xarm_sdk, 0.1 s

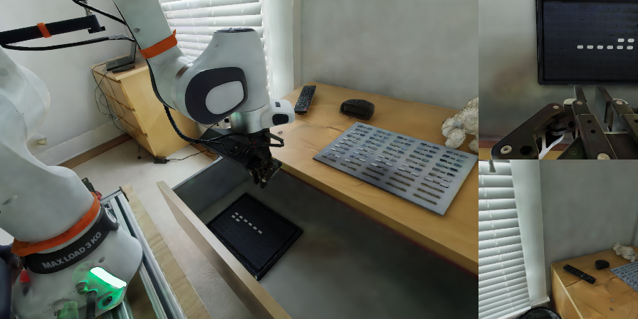R 374 -49 -2, 2 -1 -100, -11 99 -1, 18. Camera 121 -403 407, 40 69 -60, 79 -60 -16
arm.set_servo_cartesian([373.7, -49.5, -1.7, -179.4, 1.0, -173.9])
arm.set_gripper_position(172)

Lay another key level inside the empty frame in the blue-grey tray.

arm.set_servo_cartesian([361.6, -41.5, -41.5, -179.6, 0.6, -174.8])
arm.set_gripper_position(173)
